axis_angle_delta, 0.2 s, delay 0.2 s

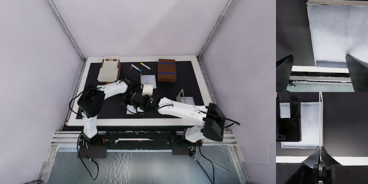R 215 -36 139, 66 4 -75, 0 -100 -5, 1. L 233 86 25, -7 5 -100, 0 -100 -5, 91. Camera -101 -15 855, 49 3 -87, 1 -100 -3

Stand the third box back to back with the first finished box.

right position: 0.2 0.1 0.0; rotation: -1.00 0.04 -0.05 1.2; gripper: 0.0
left position: 2.4 4.2 5.8; rotation: 0.08 -0.84 -0.53 10.1; gripper: 9.2
